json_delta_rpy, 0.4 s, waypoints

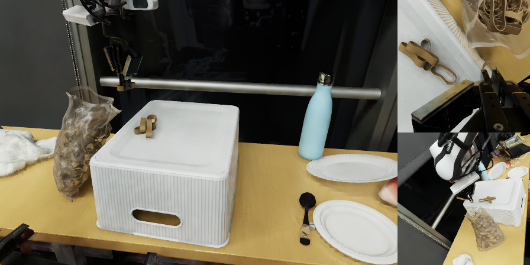R 670 96 246, 0 2 -100, 51 86 2, 10. Camera 88 -268 443, 86 25 -45, 29 -96 1

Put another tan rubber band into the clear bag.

{"arm": {"position": {"x": -40.2, "y": 64.3, "z": 9.4}, "rotation": {"roll": -1.2, "pitch": 0.3, "yaw": -0.6}, "grip": 0.00}}
